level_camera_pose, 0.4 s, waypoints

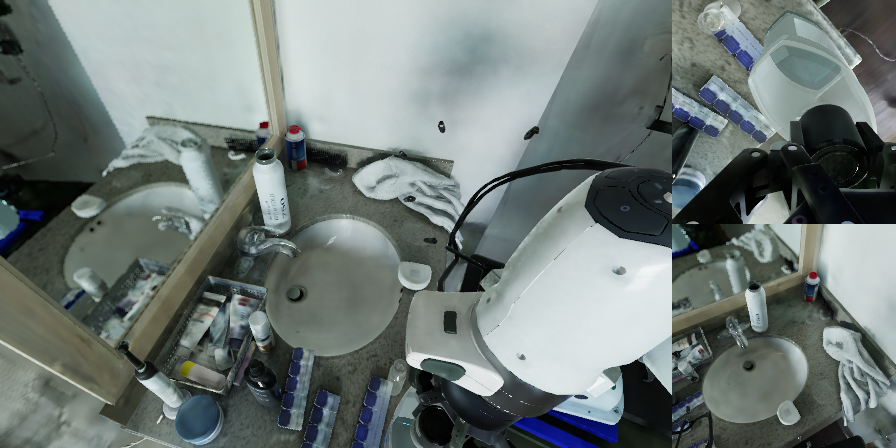R 117 453 90, -14 99 -8, 49 0 -87, 41. Camera 700, 0 73 68, 100 0 0
R529613273486599492549500413041

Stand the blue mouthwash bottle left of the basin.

R531616273485598492549500413072
